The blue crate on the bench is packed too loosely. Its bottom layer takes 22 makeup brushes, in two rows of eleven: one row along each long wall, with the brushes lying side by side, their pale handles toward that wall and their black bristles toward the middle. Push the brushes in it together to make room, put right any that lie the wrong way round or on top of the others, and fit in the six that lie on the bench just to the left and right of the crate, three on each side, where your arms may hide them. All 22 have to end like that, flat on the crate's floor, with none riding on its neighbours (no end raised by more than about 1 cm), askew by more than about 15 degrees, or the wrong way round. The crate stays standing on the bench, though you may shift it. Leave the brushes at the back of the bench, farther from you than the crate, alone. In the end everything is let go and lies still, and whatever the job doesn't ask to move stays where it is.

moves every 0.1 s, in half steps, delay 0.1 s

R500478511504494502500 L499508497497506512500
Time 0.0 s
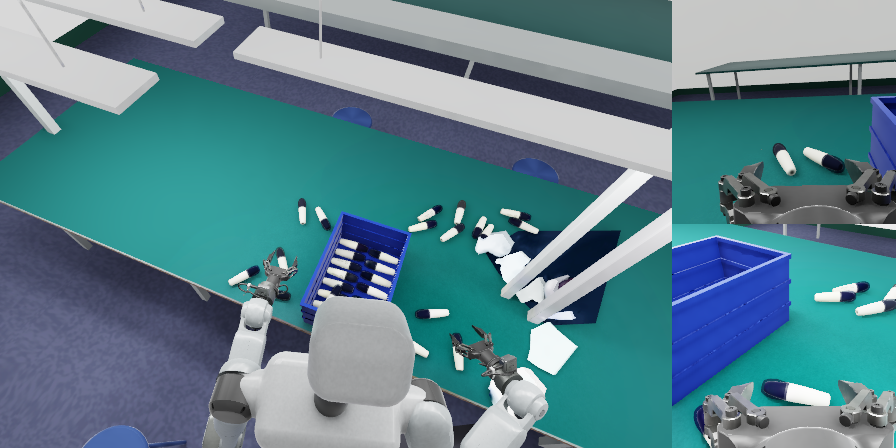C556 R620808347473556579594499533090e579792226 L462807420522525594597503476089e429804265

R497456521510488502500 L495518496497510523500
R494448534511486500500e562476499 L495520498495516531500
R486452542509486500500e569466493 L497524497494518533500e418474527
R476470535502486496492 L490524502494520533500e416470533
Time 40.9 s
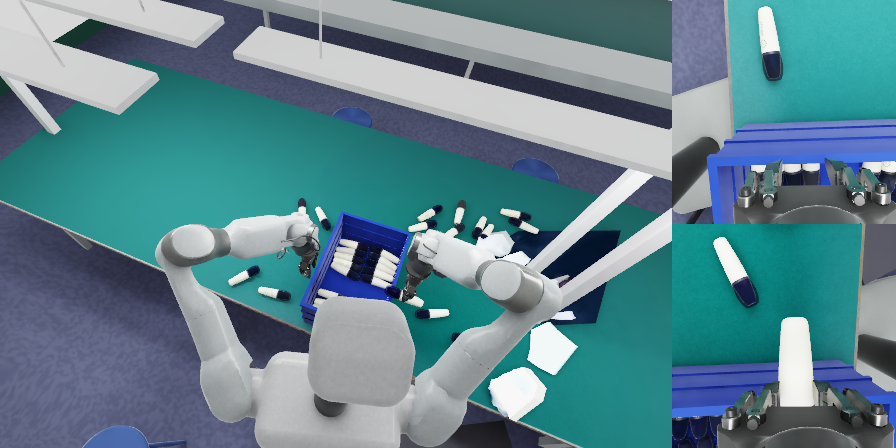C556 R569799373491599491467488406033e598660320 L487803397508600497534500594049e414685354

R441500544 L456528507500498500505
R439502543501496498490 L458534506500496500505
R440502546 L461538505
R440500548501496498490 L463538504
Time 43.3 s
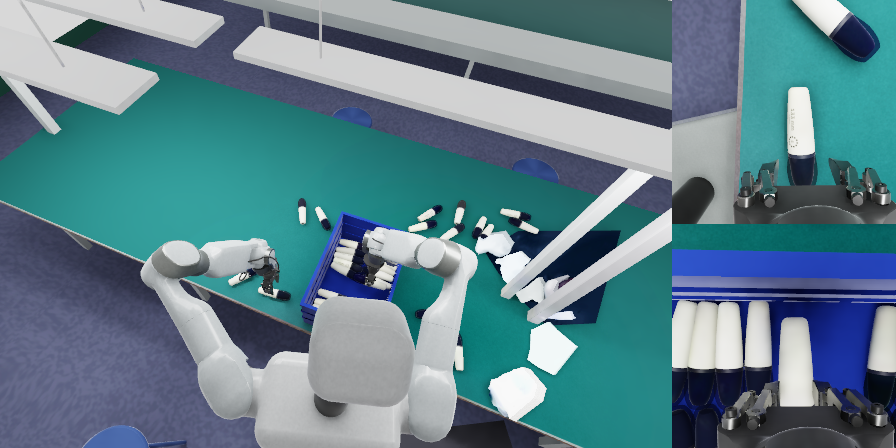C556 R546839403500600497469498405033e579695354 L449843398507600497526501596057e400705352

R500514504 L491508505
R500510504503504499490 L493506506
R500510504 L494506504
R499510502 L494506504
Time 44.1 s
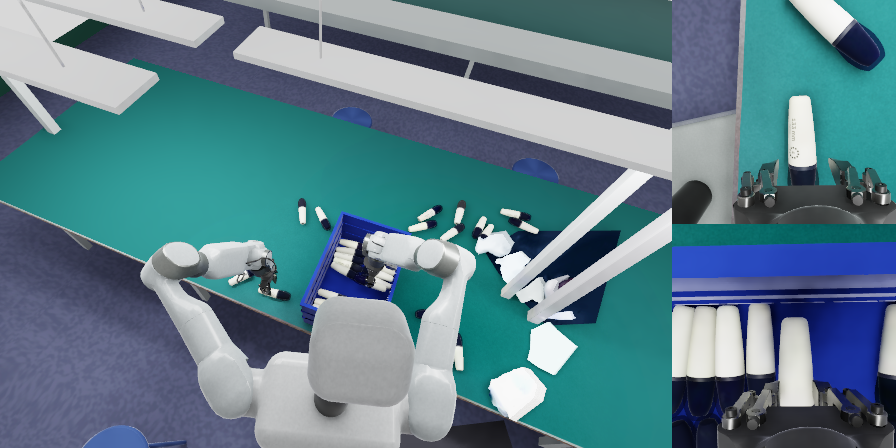C556 R547843404501600500466500406033e579698355 L446846398507600498526500597057e399707352

hold
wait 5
R503504499 L502522501
R507508499 L502544501499500502500
R517522496500502500490 L499554497
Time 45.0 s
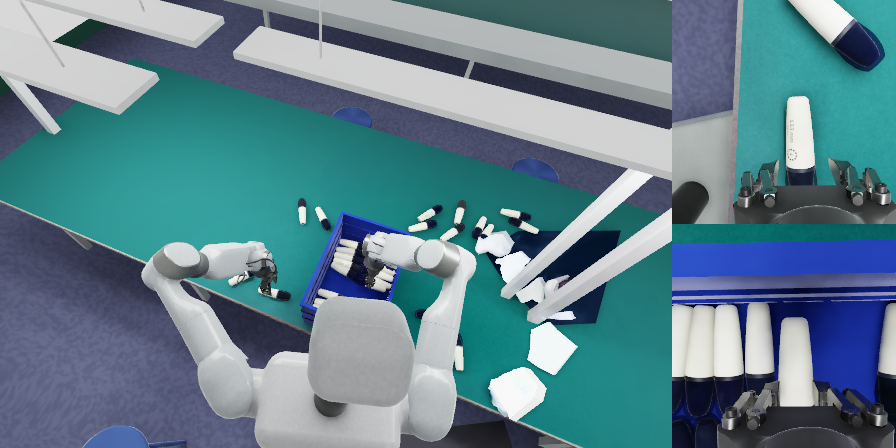C556 R546844404500600500466500406033e580699355 L446849398507600499526500597057e399708353

R527534494501504498490 L499552502
R525546493 L499540502
R514554493 L500530500
R508548497 L501514503500500500463
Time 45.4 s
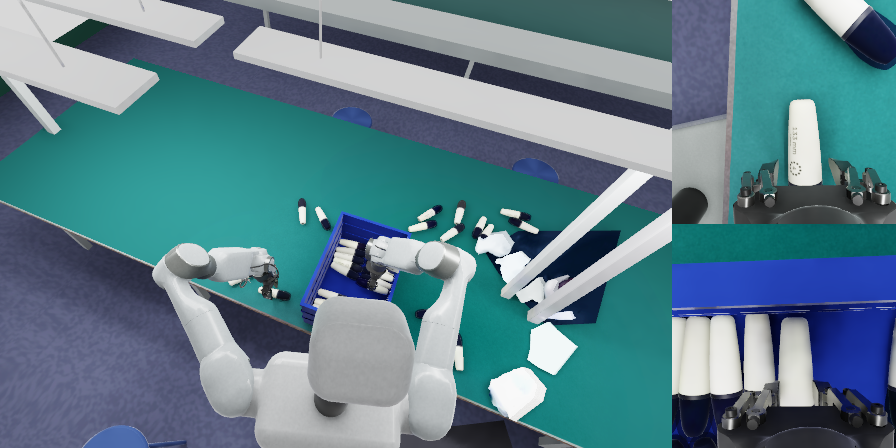C556 R550851403500600500464500407033e581703356 L446858398506600498526500597057e402714356

R506540496 L501504503500500500463
R504522500500500500514 L501500503500500500473
R503510499500500500510 L499498502500500500488
R504500502501500498508 L500484500501500498488
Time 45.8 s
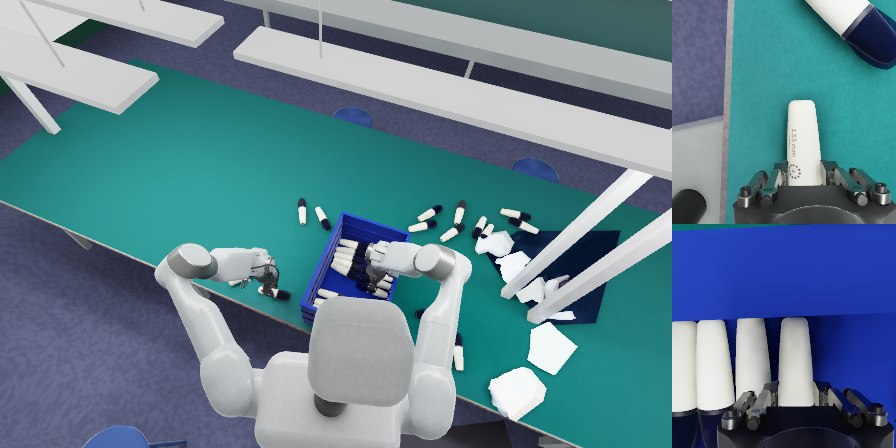C556 R550857402500600500464500407038e581708357 L446860398506600498526500597034e403715356

R504498502 L500470500501500498488
R504486502 L500446500
R504472502 L499432497
R501468503 L500434500
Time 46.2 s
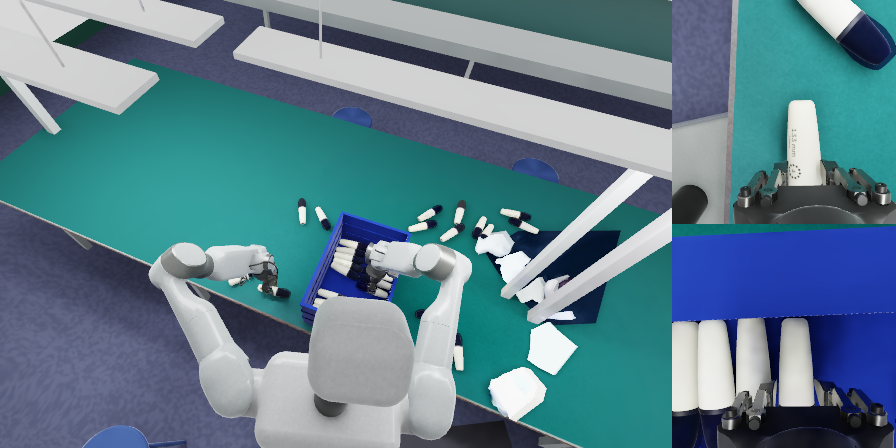C556 R550856402500600500464500407042e581706357 L447852399507600498526500597034e401710354

R497442503 L499420497
R489414504 L498400495
R484392511 L501390503
R484390512 L502398501
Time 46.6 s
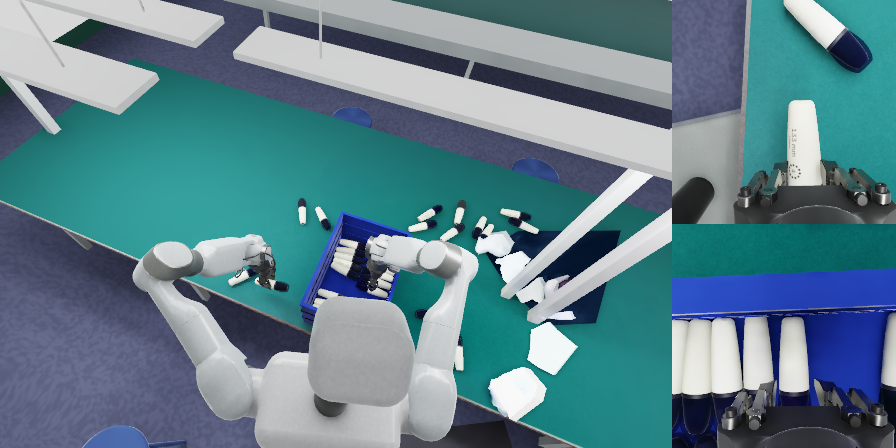C556 R549843403501600500464500407042e582698355 L446834399507600498526500597034e397701348

R488416508 L499442497
R490444507 L499480497
R494466499 L499502493
R496472500e485476494 L498502495
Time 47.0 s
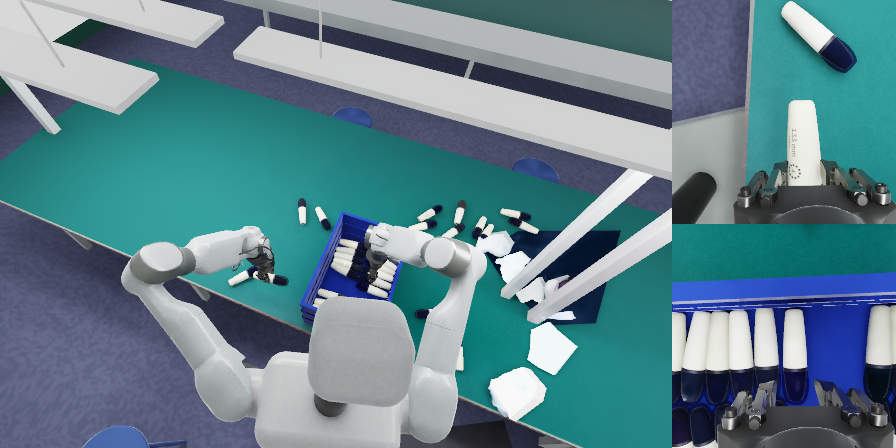C556 R547829404501600500464501407042e581688351 L447824399507600499526499597034e395694344

R496476500e483478495 L497502497
R499482502
R498486499
R499488497
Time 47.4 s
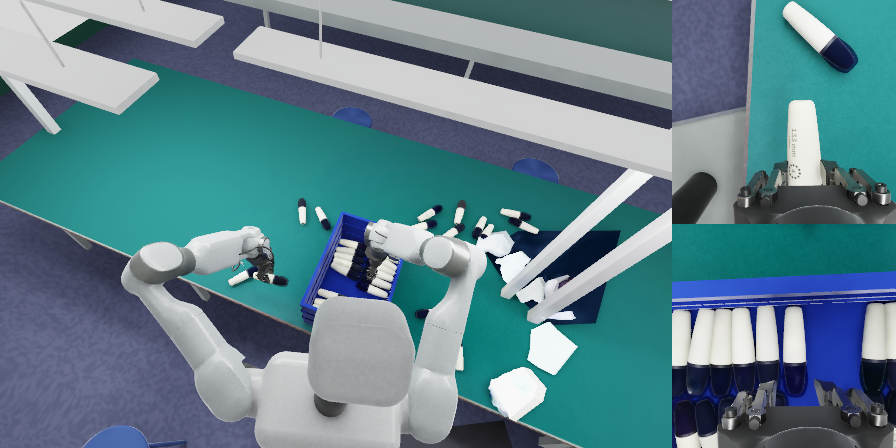C556 R546825405500600501464501407042e580684350 L447824399507600499526499597034e394694344

R499488497
R499488497
R499488497
R499492497
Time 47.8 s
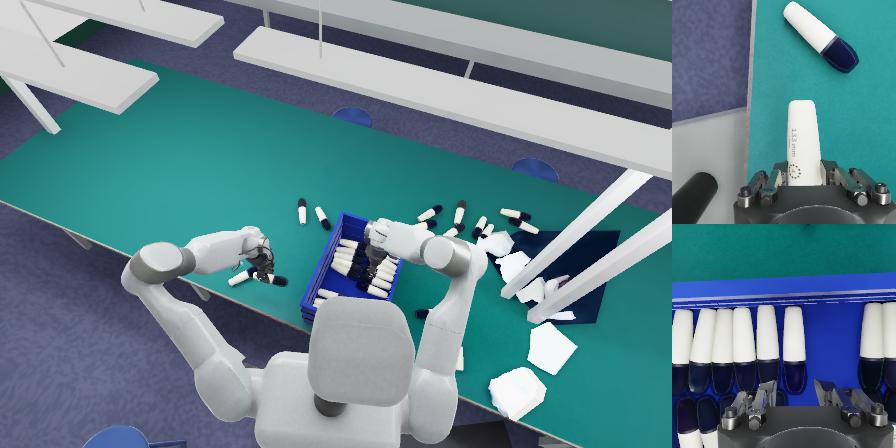C556 R546823405500600501464501407042e580683349 L446824399507600499526500597034e394695344

R499496497
hold
hold
hold
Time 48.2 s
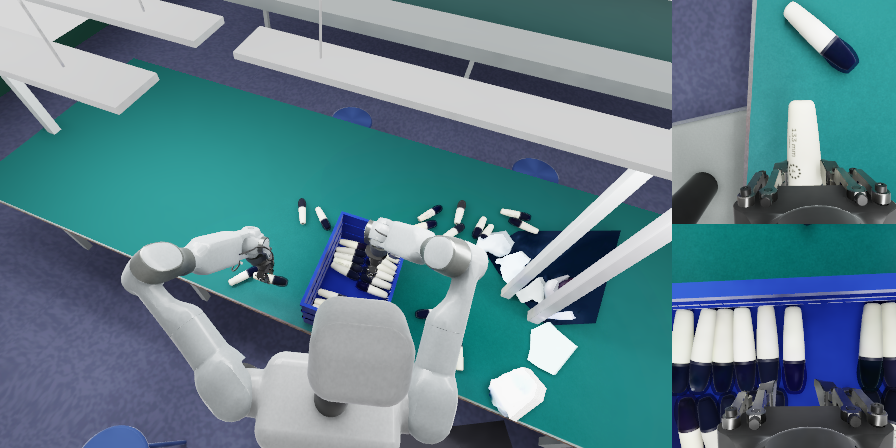C556 R546822404500600501464501407042e580682349 L446824399507600499526500597034e395694344

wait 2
R518478495500494504500 L526472501498502499490
R535454489501490507500 L551444503
R558436488502490505500 L578422512503506499490
R562430484502490505500 L585418511501508498490
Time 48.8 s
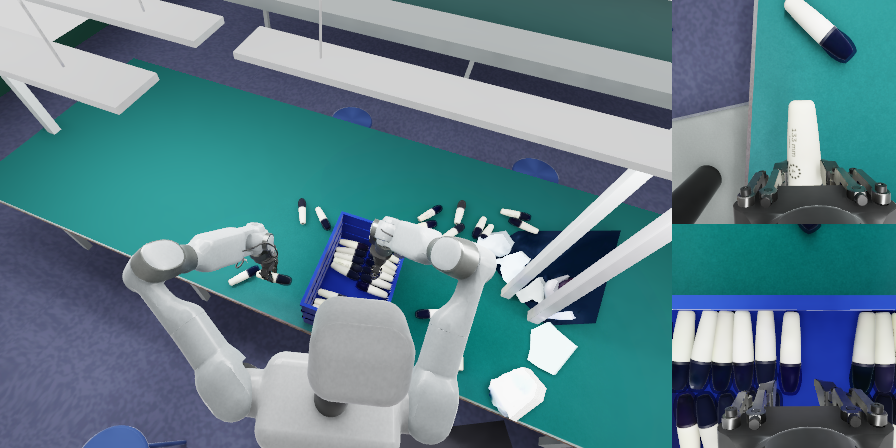C556 R550817402497600500469499405042e583678345 L452818398507600497526501597034e397691345

R565430483503492503506 L583428506501508498490
R565430481504494502506 L577438508502506496490
R559448480502494501506 L572452501501506498490
R554466482501496498500 L567462501501506498490
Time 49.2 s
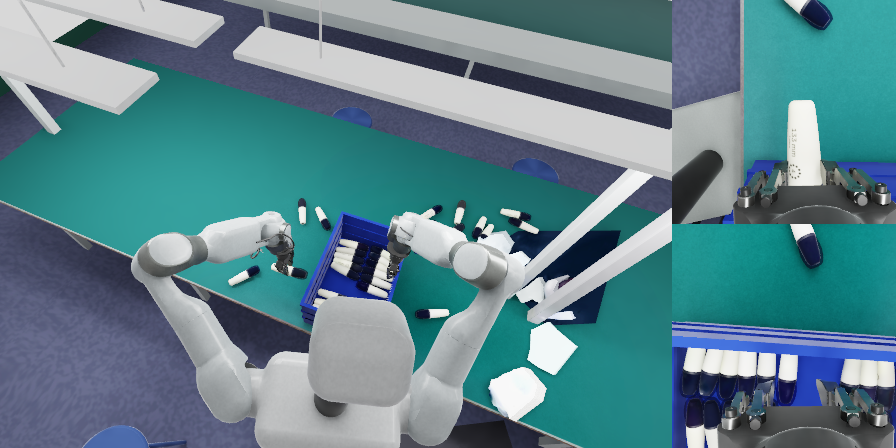C556 R561804398495600501475500403048e591669335 L468805399508600496530501595034e404685347

R555490480502496496500 L567472501499506497490
R555502480 L568478499498506499490
R553516479501496498500 L571488498
R551524483 L573496497498506499490
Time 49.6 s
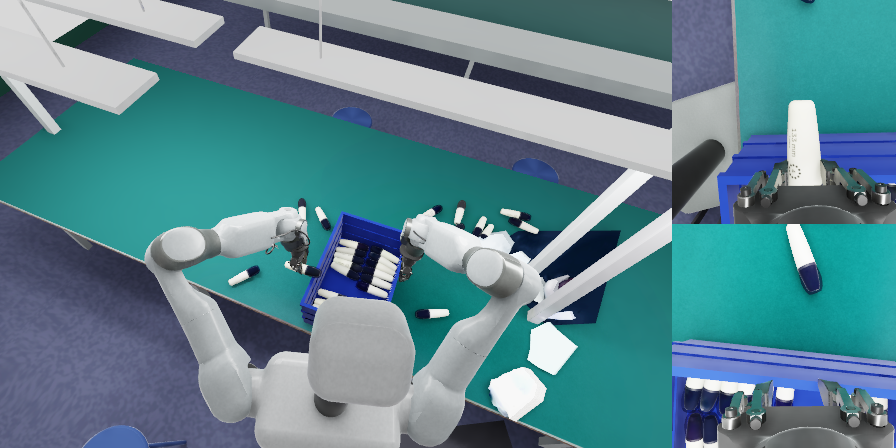C556 R572802394497600501479501402049e596666329 L481800398508599494534502594034e411683351

R546532481502496501500 L571502498499506497490
R545536483 L572504499499506497490
R542540479500496500505 L572502501
R541542481500494500505 L574500502501504498490
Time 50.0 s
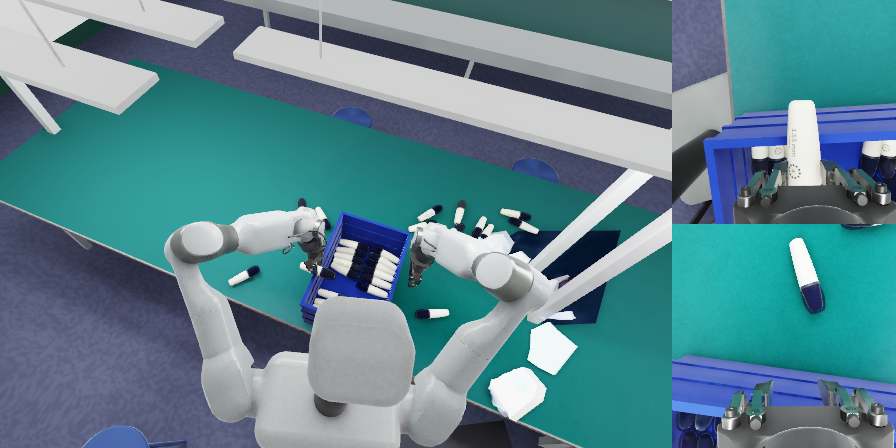C556 R580808391497600503482502402050e601668327 L495800396509599492538504593034e421684356

R537544479500494500505 L574496506
R537544479498496499500 L575494509
R536546479498494499500 L569508506501502498490
R537548481499494497500 L563524501
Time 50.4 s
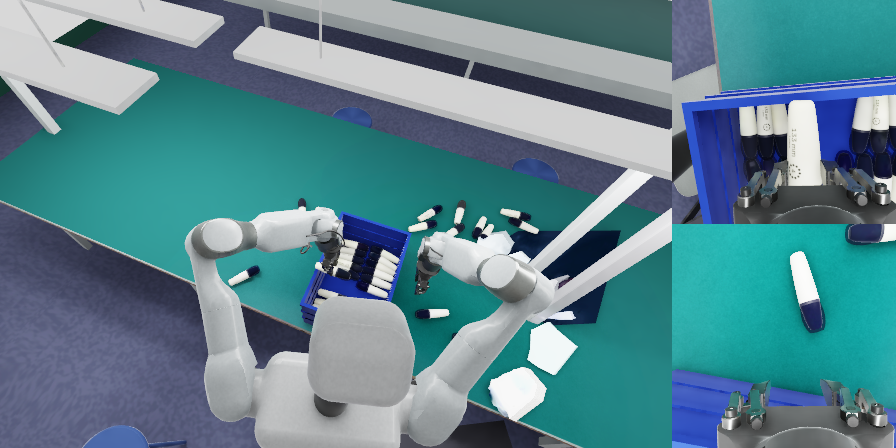C556 R587815388497600502486502401055e605672328 L509800396509599492539504592034e431686361

R539546480499494497500 L550544496
R537546481498492499500 L542554494500502500490
R539546482496490498500 L528562501499502497490
R540546485497490497500 L519566513e508562521
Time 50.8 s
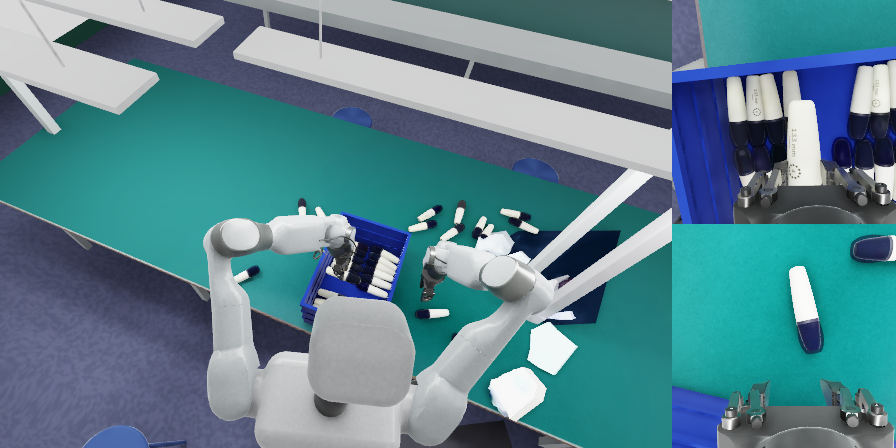C556 R594824384498600502492501400055e607676329 L519809395509599492541504591034e439692365

R540546485499490497500 L503568519502500496490e498564519
R540546483499490497500 L502568514
R540546483499490497500 L495566515
R540546485498490499500 L493568516
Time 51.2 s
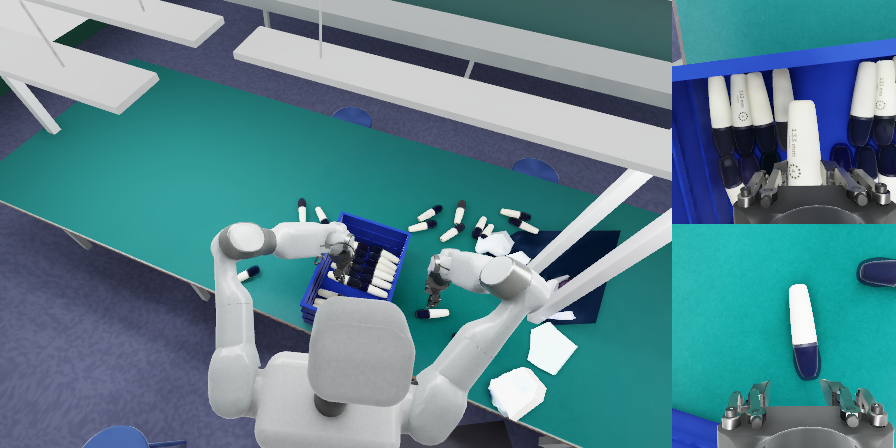C556 R601832382500600501500501400055e609680332 L519823398511599492541503591034e440703368

R537542486498492499500 L494564515503496503490
R534536487498494499500e525532498 L496554514503494503490e503550508
R526530490500494500500e525528493 L498542510503496503490e498544505
R513520495 L502522505
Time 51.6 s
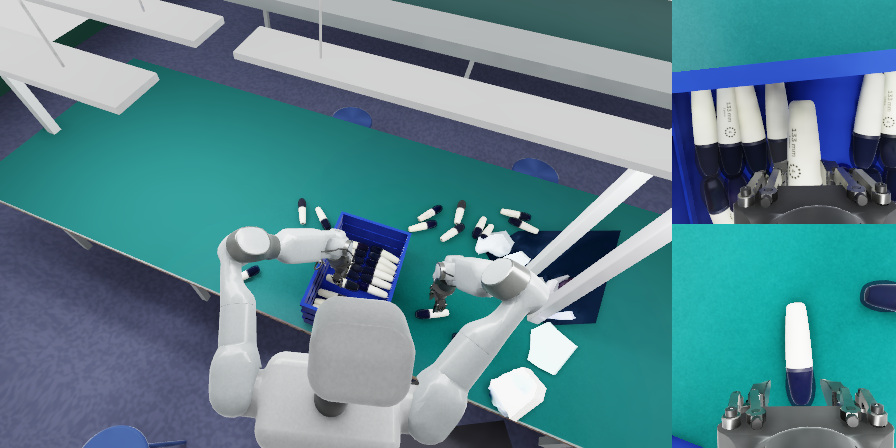C556 R608839379501600500507500400055e611685333 L518835400509599494539502592034e442711370

R511516496 L504516506502498501490
R513514499 L504518511504496502490
R514514498500498500500 L503522508
R512514497 L501516507504498502490
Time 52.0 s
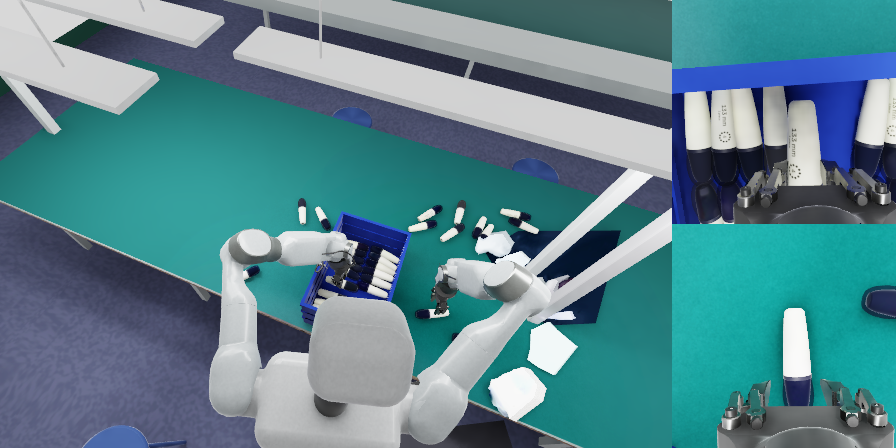C556 R609842379500600500508500400055e613688332 L517839401508600494537502593034e442715370

R511512496e516514494 L501512507
R511510496500498500500e517514492 L502510505e496520500
R507508499 L500512504502498501490e496522500
R507508499 L503510503
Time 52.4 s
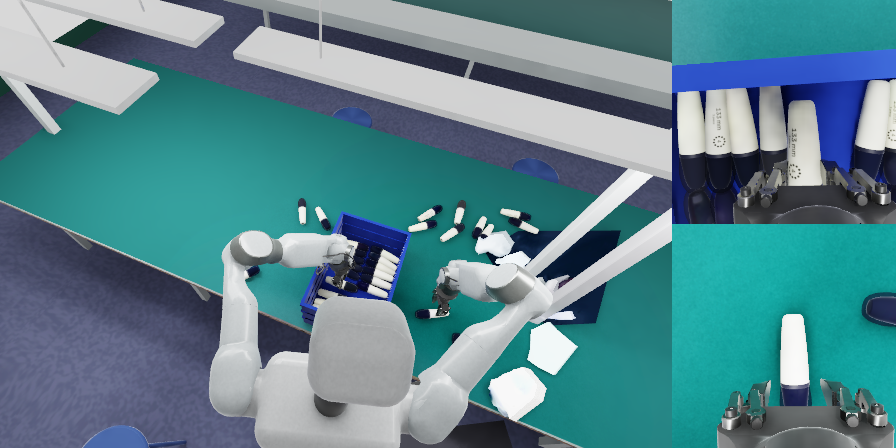C556 R611844378500600500509500400055e615690332 L517842402507600496536501593034e443718371

R507508499 L504508506
R507508499500498500500 L504506506502498501490
R504504500 L505502504
R504502502 L505500502
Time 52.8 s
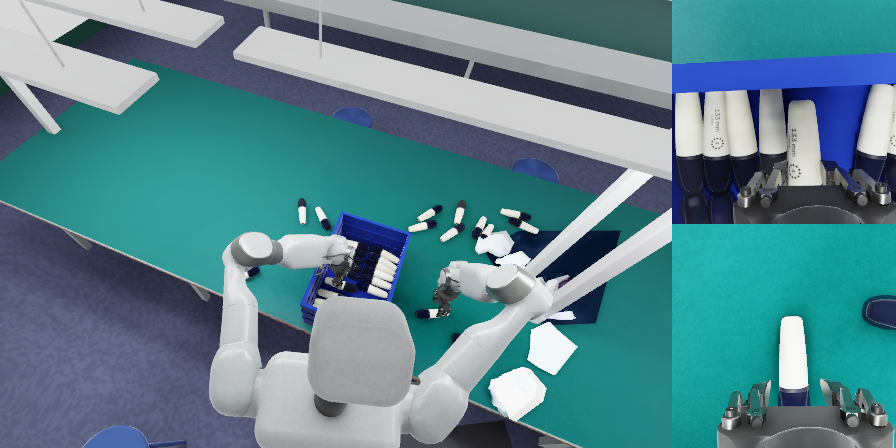C556 R612845378500600500510500400055e615691332 L517844402506600496535501594034e443720371

L503500503
L503500503
hold
hold
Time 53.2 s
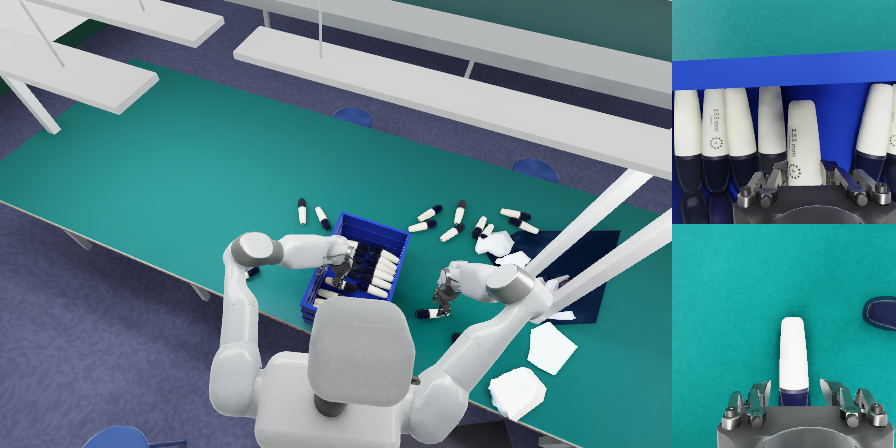C556 R612845378500600500510500400055e615691332 L517844402506600497535501594034e443720371

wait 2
R501524498 L497504501
R503548499 L494508504
R500560496 L483522508
R499558497 L473534512
R496544498 L474548508500500500490
